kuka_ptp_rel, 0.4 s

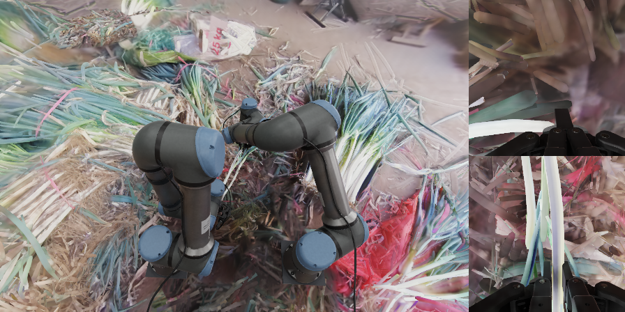R joints -59 -135 -90 -51 100 -124, 604 -12 110, -18 9 -98, 46 89 0, 12. L joints -100 -114 -160 -3 101 105, 197 151 88, -8 21 -97, -89 43 17, 1. Camera -196 -19 1244, 55 4 -83, 5 -100 -1

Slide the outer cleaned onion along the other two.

R: PTP_REL {A1 0.03, A2 0.06, A3 -0.15, A4 0.10, A5 0.00, A6 0.03}
R: GRIP(0.4)
L: PTP_REL {A1 -0.12, A2 0.05, A3 0.55, A4 -0.63, A5 -0.01, A6 -0.12}
L: GRIP(0.0)
